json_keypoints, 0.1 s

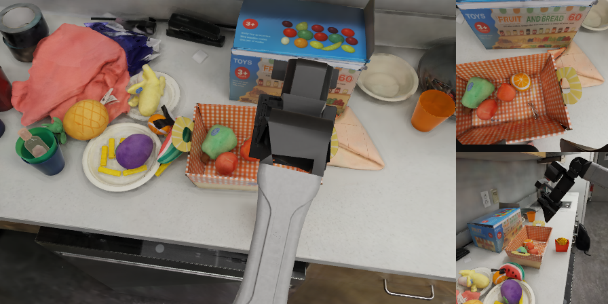R 497 -59 193, 60 -6 -80, -9 -100 1, 69. Camera 156 -1 769, 50 6 -86, 13 -99 0
{"arm": {"points": [425.6, -51.5, 289.1, 501.0, -14.1, 192.5, 493.2, -103.1, 193.3]}}

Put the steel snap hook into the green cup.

{"arm": {"points": [429.2, -52.4, 283.0, 503.0, -14.3, 185.6, 496.7, -103.1, 186.8]}}
